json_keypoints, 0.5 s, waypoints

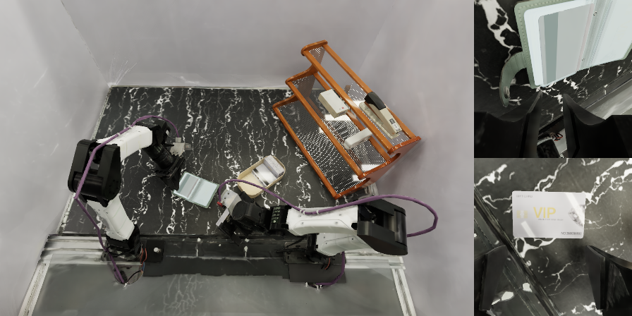R 96 -44 28, 36 56 -75, 85 -53 2, 90. L 227 188 41, -20 -39 -90, -34 -83 44, 22. Camera -179 -40 931, 51 0 -86, 1 -100 1
{"right": {"points": [53.0, -110.5, 117.6, 49.3, -14.5, 27.0, 143.0, -72.7, 28.7]}, "left": {"points": [251.0, 235.5, 148.6, 219.9, 170.6, 50.3, 234.1, 205.5, 31.8]}}

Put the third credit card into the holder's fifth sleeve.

{"right": {"points": [59.4, -99.4, 109.7, 57.6, 0.4, 22.7, 151.9, -59.8, 23.6]}, "left": {"points": [250.5, 228.9, 141.9, 222.8, 170.3, 38.8, 237.9, 205.9, 22.9]}}
